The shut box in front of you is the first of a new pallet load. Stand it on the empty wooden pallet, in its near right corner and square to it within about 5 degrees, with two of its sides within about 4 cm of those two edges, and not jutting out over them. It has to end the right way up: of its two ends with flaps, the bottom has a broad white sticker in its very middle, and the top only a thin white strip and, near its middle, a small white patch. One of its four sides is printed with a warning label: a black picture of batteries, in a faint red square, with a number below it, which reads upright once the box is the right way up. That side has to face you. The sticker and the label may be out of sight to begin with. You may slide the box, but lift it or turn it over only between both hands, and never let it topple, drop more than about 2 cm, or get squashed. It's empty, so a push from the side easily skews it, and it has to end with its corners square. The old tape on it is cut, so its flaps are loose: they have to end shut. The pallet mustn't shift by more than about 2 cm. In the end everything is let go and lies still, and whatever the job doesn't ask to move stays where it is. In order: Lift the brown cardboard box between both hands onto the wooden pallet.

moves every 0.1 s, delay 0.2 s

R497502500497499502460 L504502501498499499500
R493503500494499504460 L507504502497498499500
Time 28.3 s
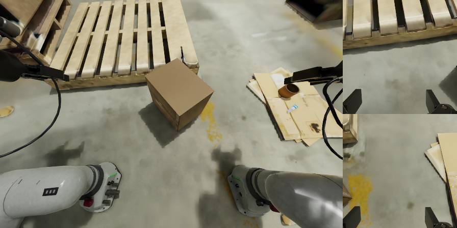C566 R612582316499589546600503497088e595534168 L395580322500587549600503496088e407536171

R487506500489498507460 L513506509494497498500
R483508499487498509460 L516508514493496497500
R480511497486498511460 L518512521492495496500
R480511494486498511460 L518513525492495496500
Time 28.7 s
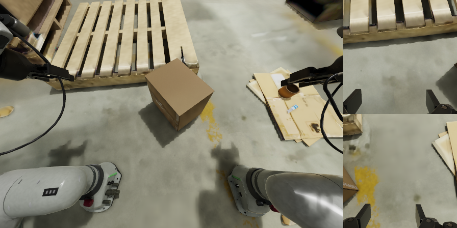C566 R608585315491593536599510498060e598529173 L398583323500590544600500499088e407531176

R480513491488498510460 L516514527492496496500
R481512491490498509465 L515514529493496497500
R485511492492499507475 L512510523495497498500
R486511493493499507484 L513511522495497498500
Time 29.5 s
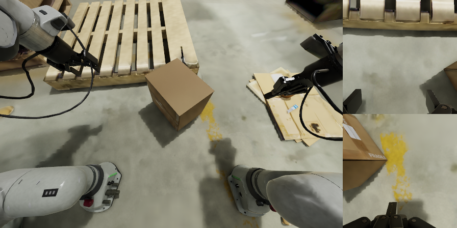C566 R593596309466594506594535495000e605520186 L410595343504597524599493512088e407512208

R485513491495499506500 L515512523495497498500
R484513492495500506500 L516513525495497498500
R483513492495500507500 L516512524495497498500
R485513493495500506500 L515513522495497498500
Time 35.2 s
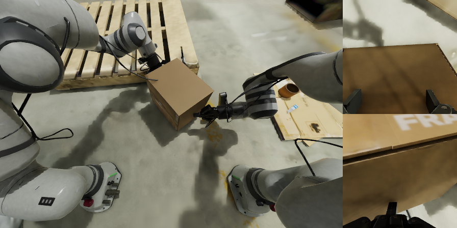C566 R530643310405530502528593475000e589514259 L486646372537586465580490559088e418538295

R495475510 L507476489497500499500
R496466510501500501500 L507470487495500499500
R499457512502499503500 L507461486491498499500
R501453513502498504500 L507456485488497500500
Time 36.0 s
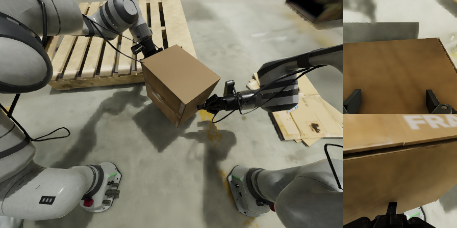C566 R531621312404527497527594479000e601509242 L483623369539580455575501566088e416535293

R502478516501497504500 L507477483482492498500
R501480516501497504500 L507479484482492498500
R500484517501498503500 L507483486483491497500
R500486518500499503500 L508486487483491497500
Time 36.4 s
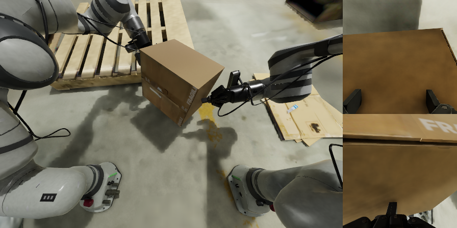C566 R535611315403522491523596481000e602509241 L480613365546567442566518573088e413539297

R499487521 L508487490483490497500
R499490524501499503500 L509488495483490497500
R497492529 L508490499484489497500
R496493530 L508492502485490497500
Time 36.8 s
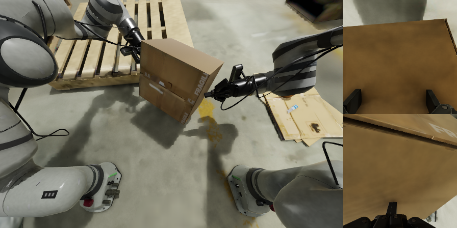C566 R538607321402519489520596482000e601510245 L478608364557552436554534577088e409541299

R496495533500501502500 L508493505485489497500
R496494534500502503500 L509494507485489496500
R495497537501502502500 L509496511485489496500
R494498538501502501500 L509496512486489497500
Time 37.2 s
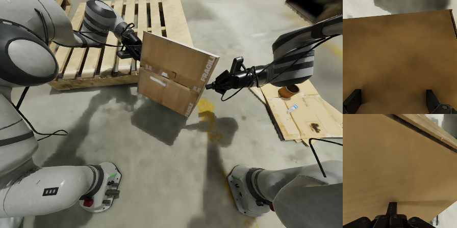C566 R540605332402517490519597482000e597512254 L477606367569537438542549576088e405544301

R493497540501503502500 L509496514487488497500
R493498540500503502500 L509496515487488497500
R491499525 L510498507492494497500
R491497525501502501500 L510499508493494497500
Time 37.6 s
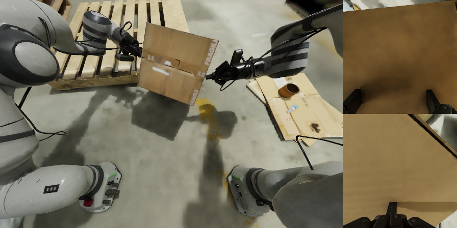C566 R541605346401516494517597483000e593516263 L476605374581523446530563572088e401548303

R492497532501504501500 L511496512490491498500
R491498529 L510497511491493498500
R489500528501501501500 L509499510492493498500
R491498533501504501500 L510497515491491497500
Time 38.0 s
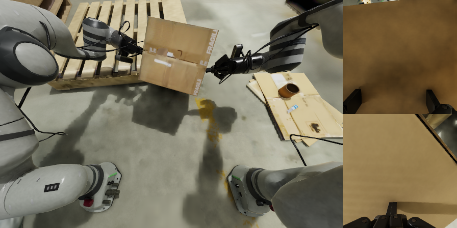C566 R542605357401516498516597483000e591519269 L475605380588514455522571567089e398549304

R491498531501503500500 L510498513493492498500
R489500529501503500500 L509499512492493498500
R489499533501504501500 L510498517491492498500
R490500531501504501500 L511500514492493497500
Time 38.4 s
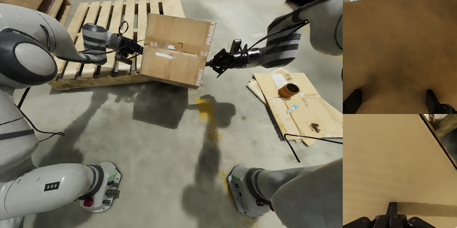C566 R543606368401516503516597483000e589523275 L475605387594508466516578561089e397550304

R489500531501503500500e499511514 L510500514493493498500
R489500534501504500500e500510513 L511498517492491498500
R489499533501504500500 L511498516492492498500
R489501531501504501500 L510500516492492498500
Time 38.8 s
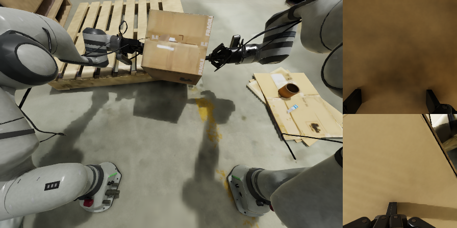C566 R543606381402517510515597483000e589526279 L474606396597503478510584553089e396551305

R489501533501505501500 L509499519492492498500
R489500534501505500500 L510499518493492498500
R489501533501505500500 L511500518493492498500
R489501534501505500500 L510500520492491497500
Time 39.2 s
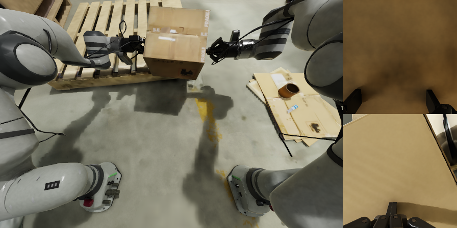C566 R543607395403517519514598484000e588531284 L474606405600499491504590544089e395551305

R489501532501505500500 L510500519493492498500
R489502533501505500500 L510501519493493498500
R489502533501506500500 L510500521493493498500
R489503532501505500500 L511501521494493498500
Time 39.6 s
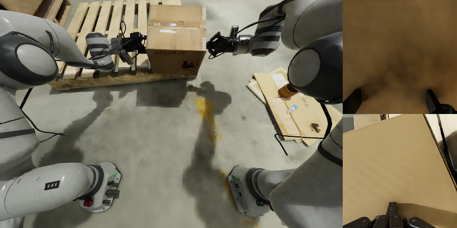C566 R544608409406518529514598484000e587536289 L473607414600497505501594534089e396552305

R488504531502505500500 L511502520494493498500
R488504533502506500500 L510502521493492498500
R488504531501505500500 L510502521494493498500
R488505528501504500500e499517511 L511503519495494498500
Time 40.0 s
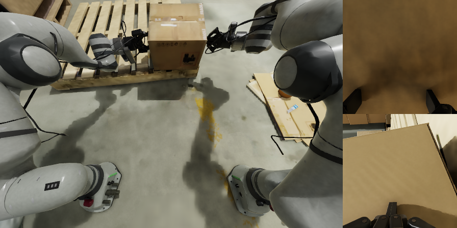C566 R544609424410519539513598484000e586542293 L473609424598497518499597524089e397554306

R488505524501504500500 L511503517495495498500
R488506520501504500500 L511503514496496499500
R487504515501502500500 L510501510497497499500
R487503512500501500500 L510500508497498499500
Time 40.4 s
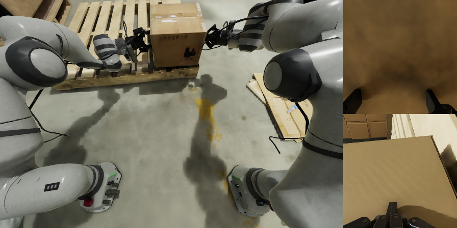C566 R545611436414519548513598484000e585548297 L473611432596497529498599516089e398556307

R488502506 L511500504
R488504503500499501500 L511500503
R488505502501499501500 L511502502500500499500
R488506504 L511503502
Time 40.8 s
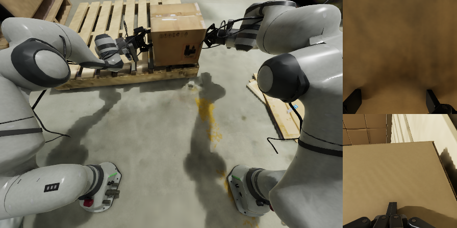C566 R544613441416520551513598484000e585551299 L473613435595498533498599512089e399558308

R488505503501500501500 L511502502499499499500
R488504503 L511501503
R488505503 L511502503499500499500
R488503501500499500500 L511500501
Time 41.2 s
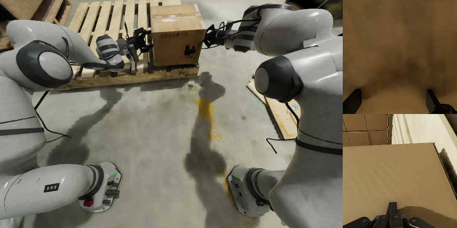C566 R544615443417519553512598485000e585554301 L473615437594498534498599511089e399559309

R488501499 L511498499
R488500497 L511496498
R487501496 L510497498
R487501496 L510497498
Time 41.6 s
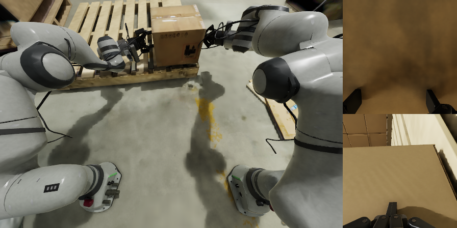C566 R545615445418519554513598484000e584555301 L473616438594498535498599510089e400561309

R488501496 L511497498
R488501496 L511497498
R488501496 L511497498
R488501496 L511497498
R488501496 L511497498
R488501496 L511497498
R488501496 L511497498
R488501496 L511497498
R488501496 L511497498
R488505496 L511501498
R488509495 L512506497
R489510495 L512507497
R489507496 L512504498
R488504496501497501500 L511500498
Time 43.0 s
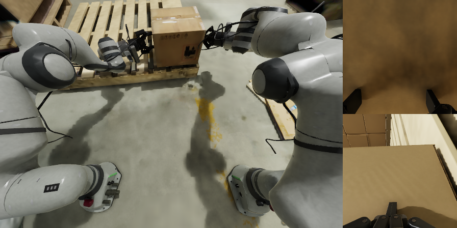C566 R545618444418520554513598484000e584556301 L473618438594498535498600510089e400561310

R488504497 L511500498
R489503497 L509500498
R491502498 L508499498
R494501498 L505498498
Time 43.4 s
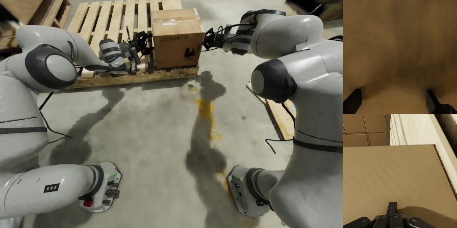C566 R545620444418519554513598485000e585557302 L473620438594498535498600510089e400562310

R496501498 L502498497
R502501499 L496498497
R509502500 L491498497
R516502502 L484500497
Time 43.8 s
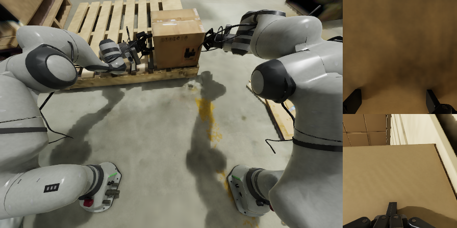C566 R545620444417519553512598485000e585557302 L473620437594498534499599510088e399563310

R518502502 L482501495
R519497499499499500540 L480496491
R520493495499499500540 L479492488
R522483487500500500540 L479483480
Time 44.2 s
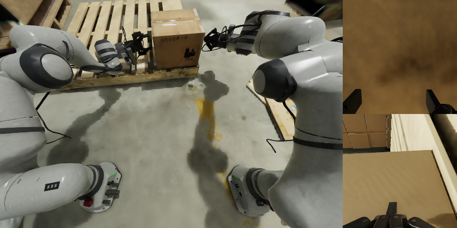C566 R551620444417518553512598485002e588557302 L467619436594497534499599510088e396561309

R521478480500500500540 L480477474
R513473474500500499540 L486472470
R508472473500499499540 L490471470
R502479477500499500540 L496478476
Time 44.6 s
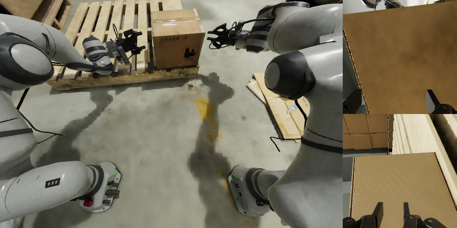C566 R560611439417518553512598485037e590549299 L458611429594497534499599510088e392551304

R501486482500500500538 L498484483
R501497491500500500529 L500493492
R499500497500500499520e504496498 L500499497
R500502500500499499510
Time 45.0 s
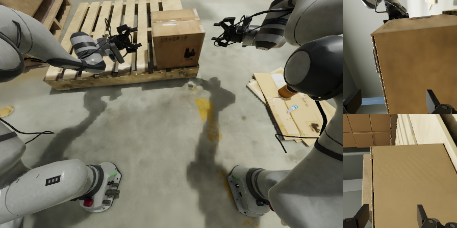C566 R561602431417518553512598485074e591539292 L456602420594498534499599510088e391539296

hold
hold
hold
hold
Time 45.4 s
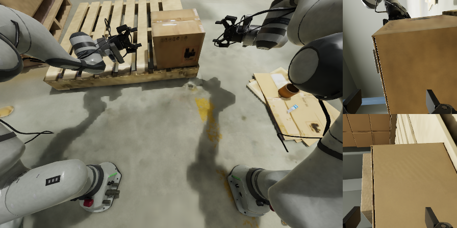C566 R562602431417519552513598485089e592538292 L456602420594498534499599510088e391539296

hold
hold
hold
hold
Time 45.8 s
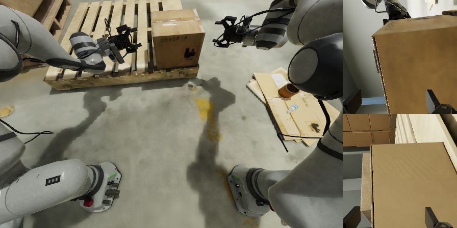C566 R561602431417519552513598485088e592538292 L456602420594497534499599510088e391539296

hold
hold
hold
hold
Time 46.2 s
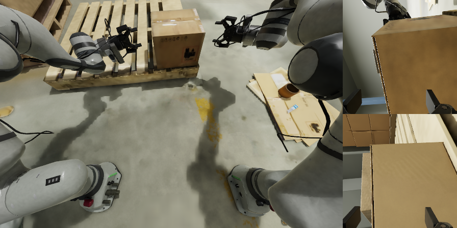C566 R561602431417519552513598485088e592538292 L456602420594497534499599510088e391539296

hold
hold
hold
hold
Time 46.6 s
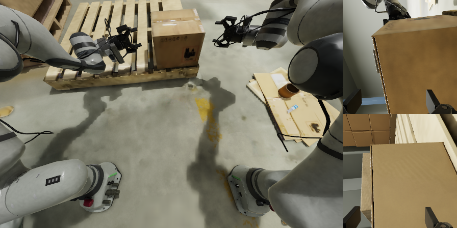C566 R561602431417519552513598485088e592538292 L456602420594497534499599510088e391539296

hold
hold
hold
hold
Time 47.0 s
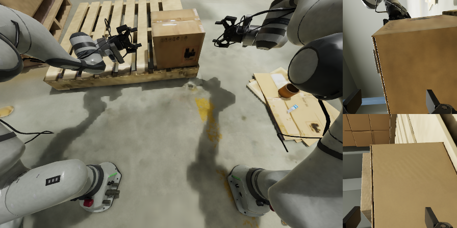C566 R561602431417519552513598485088e592538292 L456602420594497534499599510088e391539296

done
